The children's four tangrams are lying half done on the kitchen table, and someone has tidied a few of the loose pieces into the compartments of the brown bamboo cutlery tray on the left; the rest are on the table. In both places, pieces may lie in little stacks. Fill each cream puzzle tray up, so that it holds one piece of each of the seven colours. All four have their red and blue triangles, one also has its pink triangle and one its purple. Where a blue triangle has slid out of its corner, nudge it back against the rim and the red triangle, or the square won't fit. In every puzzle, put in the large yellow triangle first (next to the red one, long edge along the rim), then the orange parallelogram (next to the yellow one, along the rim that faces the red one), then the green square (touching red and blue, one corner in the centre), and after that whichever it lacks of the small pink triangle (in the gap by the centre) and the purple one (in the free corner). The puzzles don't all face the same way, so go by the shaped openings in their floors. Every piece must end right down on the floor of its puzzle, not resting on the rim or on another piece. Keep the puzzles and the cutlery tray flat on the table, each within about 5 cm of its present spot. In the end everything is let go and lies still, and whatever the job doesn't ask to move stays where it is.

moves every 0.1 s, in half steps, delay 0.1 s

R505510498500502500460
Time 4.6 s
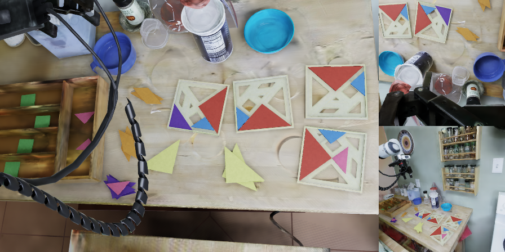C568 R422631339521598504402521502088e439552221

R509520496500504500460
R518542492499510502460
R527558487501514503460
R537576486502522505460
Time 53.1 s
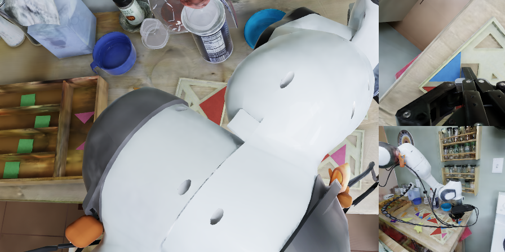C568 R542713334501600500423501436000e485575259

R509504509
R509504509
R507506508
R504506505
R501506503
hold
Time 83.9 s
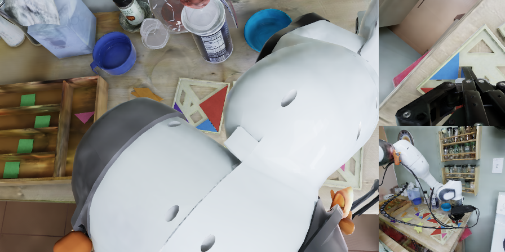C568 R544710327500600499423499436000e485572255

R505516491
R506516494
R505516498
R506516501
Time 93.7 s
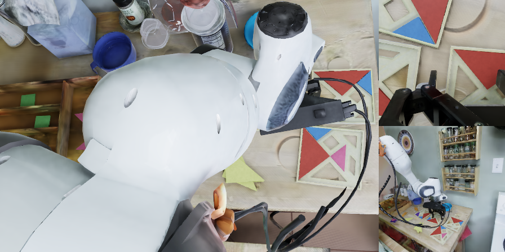C568 R503708321500600496400499491077e464561249

R436484468508536498500
R426484465508540498500
R420486464507546499500
R435486469507536499500
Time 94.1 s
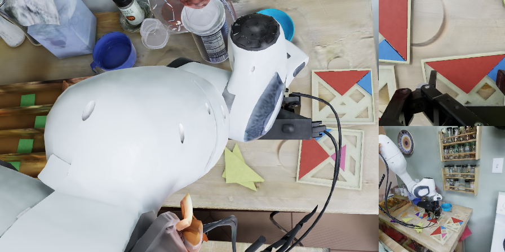C568 R493708318500600497401500510077e460558246

R427486467506538497500
R421488464506544497500
R436488468508536498500
R428488466508538498500
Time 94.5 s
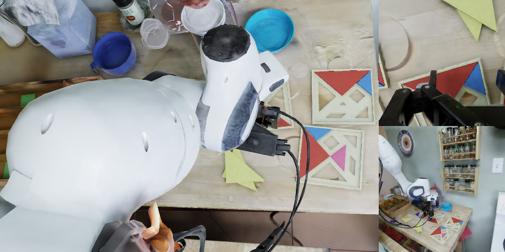C568 R483708314500600496404501529077e455557243

R424488464508542498500
R437488469507536499500
R429490467507538499500
R424490464508542498500
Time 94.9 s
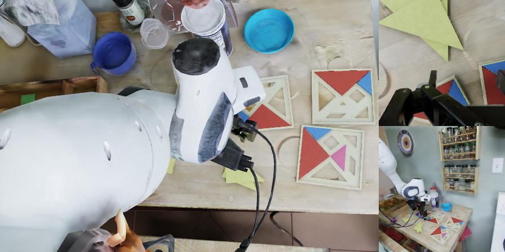C568 R472708311499600497411501546077e451555240

R434492467506538497500
R427492463506538497500
R423490461506540497500
R430490462508536498500
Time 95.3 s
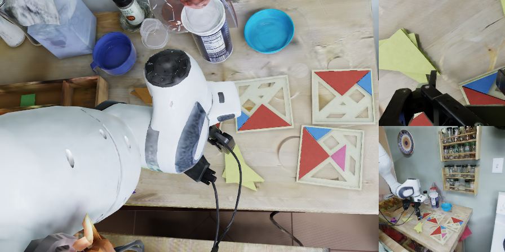C568 R461708308499600496422502562077e447554237

R425492462508536498500
R428492461508536498500
R443492467506530497500
R451492469506524497500
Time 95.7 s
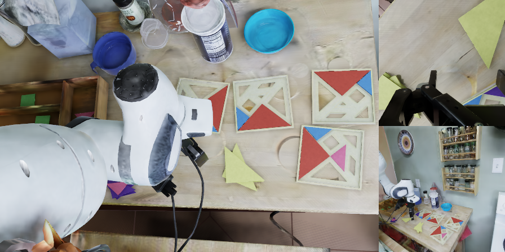C568 R449709304498600497433501575077e443554234

R461492472506522497500
R466492475508520498500
R477492479508514498500
R483492482508512498500
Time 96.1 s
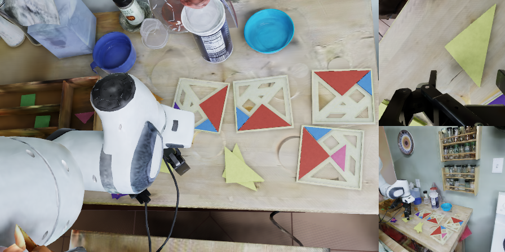C568 R441709301498600497441502581077e440553231

R486492483506510497500
R488492484506510497500
R488492484506508497500
R492492485506506497500
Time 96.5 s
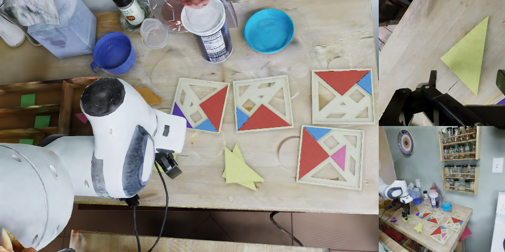C568 R437709300499600497444502583077e439553230

R492492485506506497500
R492494485508506498500
R494494486508506498500
R498494487508504498500
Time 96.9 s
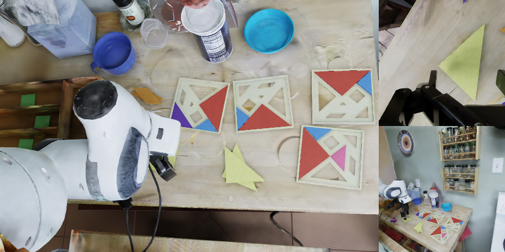C568 R435709299499600497446502584077e438553230

R504492488506504497500
R507492490506504497500
R509492491505504498500
R509492491505502498500
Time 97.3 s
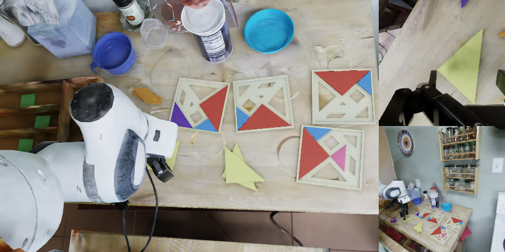C568 R434709299499600497446502584077e438553229

R509492491505502498500
R508492493505500498500
R507494495
R504496497
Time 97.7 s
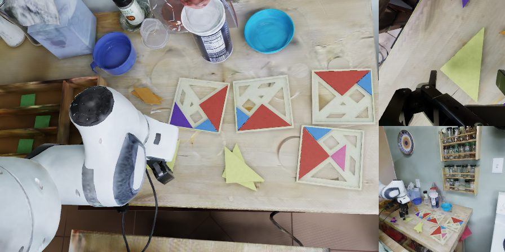C568 R435708298500600499448501586077e437553227

hold
hold
hold
hold
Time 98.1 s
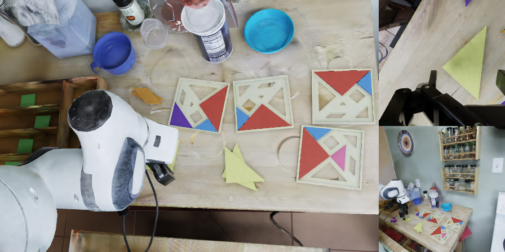C568 R435708297500600500447500585077e436553225

hold
hold
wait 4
R499510502
R499516502
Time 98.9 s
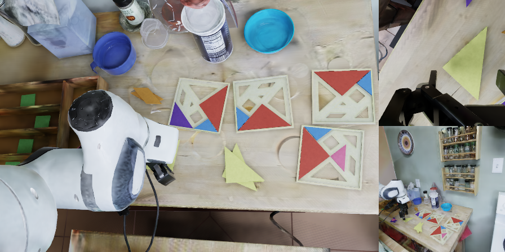C568 R435708297500600500447500585077e437553226

R499524502
R502526501
R504528502
R504520502
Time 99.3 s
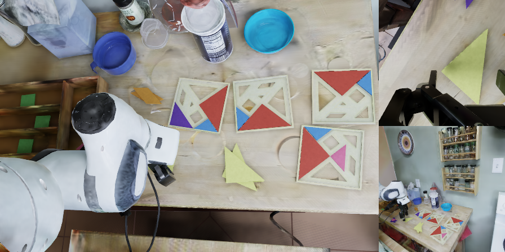C568 R435711297499600500447499585077e438553229

R504520502
R503518504
R503516504
R503514504
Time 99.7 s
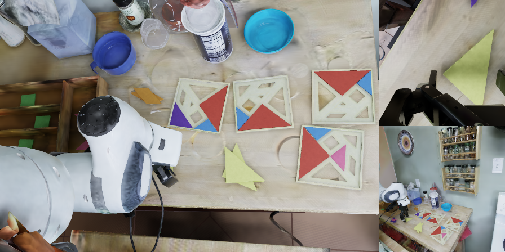C568 R435713297499600500446500584077e439554234

R500514504
R500508504
R500506504
R500502504
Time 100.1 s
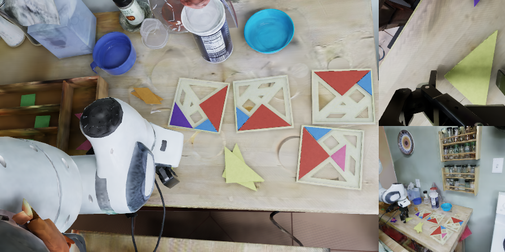C568 R435715297499600500446500584077e440554236

R502500505
R502500505
R502500505
hold
